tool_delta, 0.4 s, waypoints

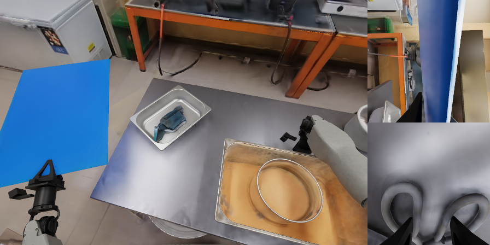R 556 815 360, 18 95 -24, 73 4 69, 40. L -480 611 252, -21 -10 97, 2 -99 -10, 8. Base. Head 0 55. Camera 832, -1 82 57, 100 1 0

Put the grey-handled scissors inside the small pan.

R514503468492499467460 L500499500500500500492 B500500500 E500500
